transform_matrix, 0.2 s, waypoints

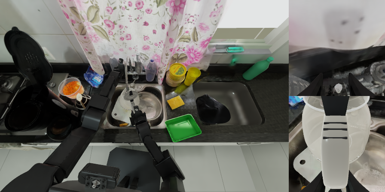R 524 1 89, 73 46 -51, 49 -87 -8, 26. L 865 145 90, 81 -10 -58, -13 -99 -1, 34. Base. Camera 272 -103 832, 45 6 -89, 14 -99 0
right matrix: 0.474 0.491 0.731 0.524 0.193 -0.868 0.459 0.001 0.859 -0.076 -0.506 0.089; gripper: 0.026
left matrix: 0.569 -0.132 0.812 0.865 -0.084 -0.991 -0.102 0.145 0.818 -0.010 -0.575 0.090; gripper: 0.034
base: 0.000 0.000 0.000

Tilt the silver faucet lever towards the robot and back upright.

right matrix: 0.474 0.491 0.731 0.524 0.193 -0.868 0.458 0.001 0.859 -0.076 -0.506 0.089; gripper: 0.000
left matrix: 0.579 -0.131 0.804 0.864 -0.083 -0.991 -0.102 0.146 0.811 -0.008 -0.585 0.089; gripper: 0.035
